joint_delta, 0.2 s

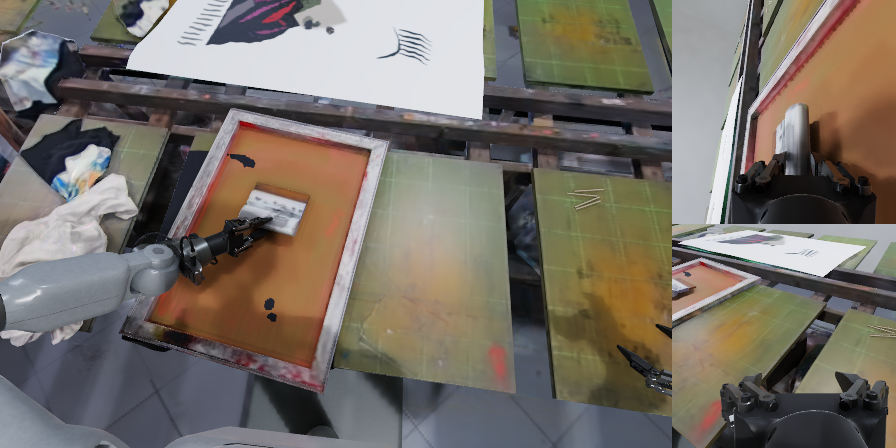R joints 55 -42 -66 96 37 -27 -80, 294 -565 197, 70 40 -59, 50 -87 0, 89. L joints 138 26 -63 -105 -3 -7 -20, 517 170 40, 62 -67 -41, -49 9 -87, 31. Camera 136 -36 896, 42 4 -91, 10 -100 0

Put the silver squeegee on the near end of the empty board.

L496491503491506503504469
